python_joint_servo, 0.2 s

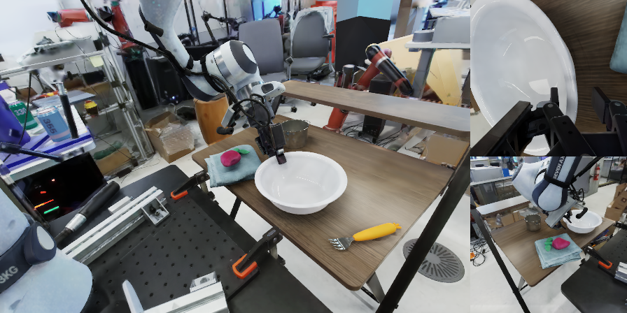R joints 37 44 -20 -108 -24 126 51, 535 55 56, -14 -61 -78, 18 76 -62, 39. Camera 180 -333 420, 42 73 -53, 81 -57 -15
arm.servo_j([0.638, 0.774, -0.341, -1.878, -0.412, 2.204, 0.894])
arm.gripper.move(0.039)

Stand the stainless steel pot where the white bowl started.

arm.servo_j([0.644, 0.761, -0.346, -1.889, -0.420, 2.189, 0.896])
arm.gripper.move(0.040)
